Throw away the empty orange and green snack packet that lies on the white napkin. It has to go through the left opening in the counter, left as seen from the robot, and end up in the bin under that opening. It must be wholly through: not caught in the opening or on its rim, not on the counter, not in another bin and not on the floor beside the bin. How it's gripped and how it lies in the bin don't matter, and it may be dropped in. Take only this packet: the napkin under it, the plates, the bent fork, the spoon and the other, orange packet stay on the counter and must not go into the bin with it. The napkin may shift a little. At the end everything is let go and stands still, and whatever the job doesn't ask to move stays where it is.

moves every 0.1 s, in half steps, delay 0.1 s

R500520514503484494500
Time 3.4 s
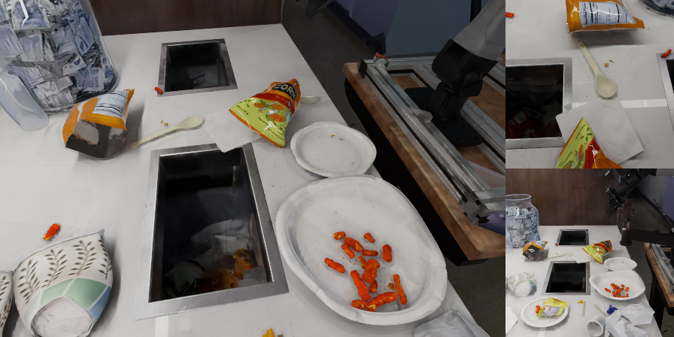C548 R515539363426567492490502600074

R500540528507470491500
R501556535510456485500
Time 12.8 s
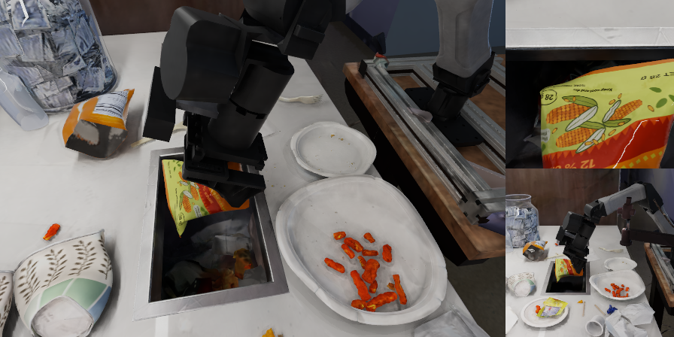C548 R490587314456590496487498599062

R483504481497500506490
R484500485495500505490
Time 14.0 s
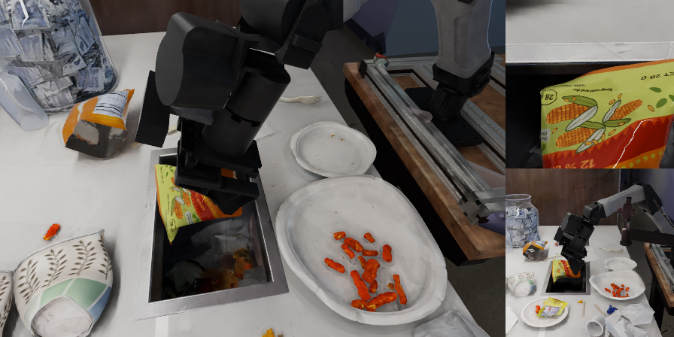C548 R487587311453588495487499599062

hold
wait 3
R502500502500500498514
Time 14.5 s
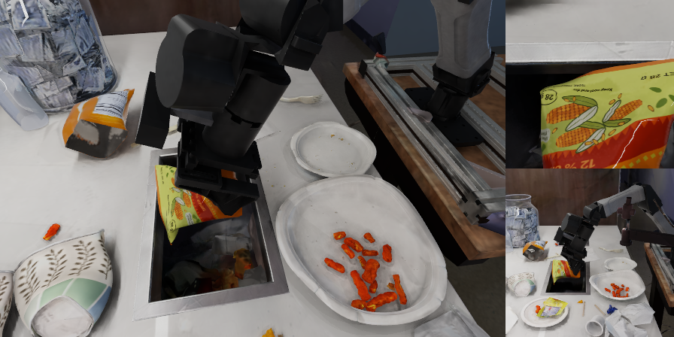C548 R487588311454588495487499599062

R502500502500500498513
R502500500500500498512
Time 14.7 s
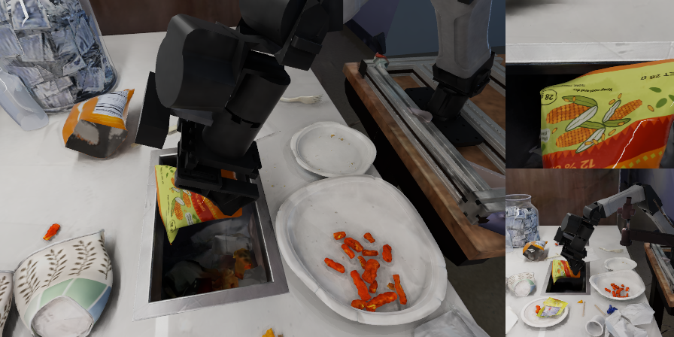C548 R487588311453588495487499599069

R504502503
R504502503
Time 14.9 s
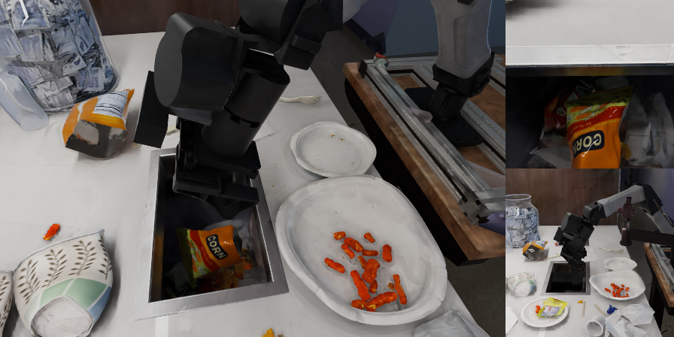C548 R487587311453588494487500599074

R506504503
R504502503
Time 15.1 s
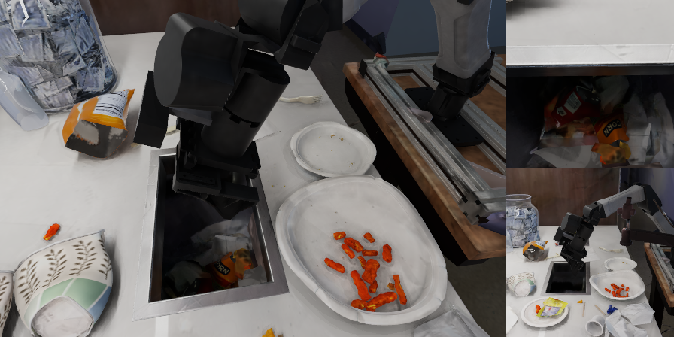C548 R487587311453588495487499599074

R504502503
R514478504
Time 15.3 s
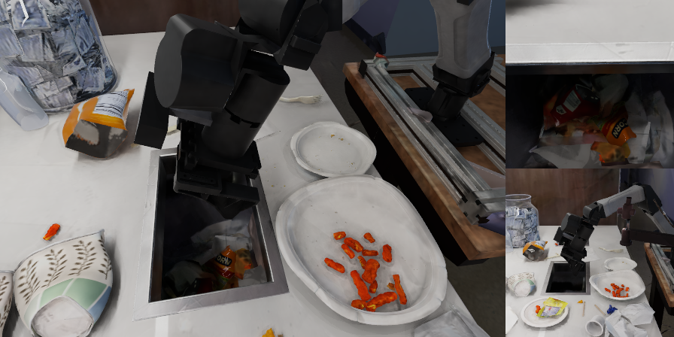C548 R487588311454589495487499599074

R523454506
R533424507
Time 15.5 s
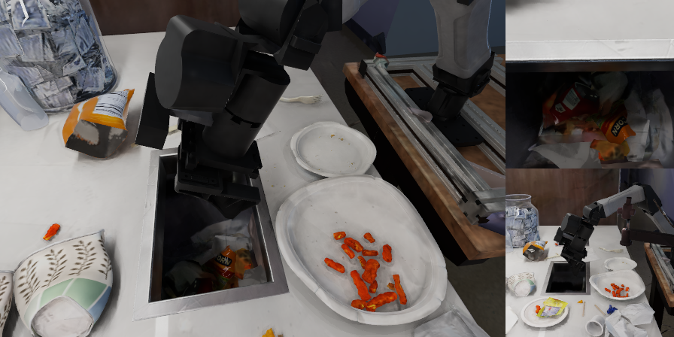C548 R488588312455589496488498599074

R538392506
R536362506494500509500
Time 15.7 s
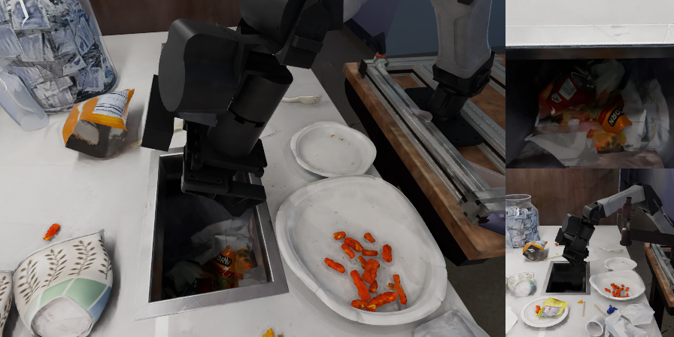C548 R491587313458591497488497599074

R532344505492500513500
R523376506494500511500
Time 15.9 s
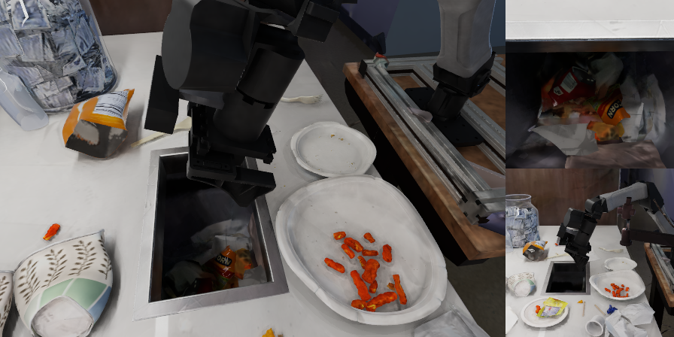C548 R493580313458591497487498599074

R517418507497500508500
R515460508
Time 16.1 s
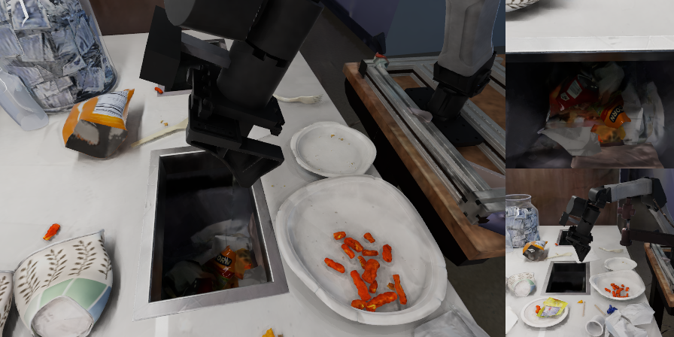C548 R493570312454589494487500599074

R515482508
R511480506
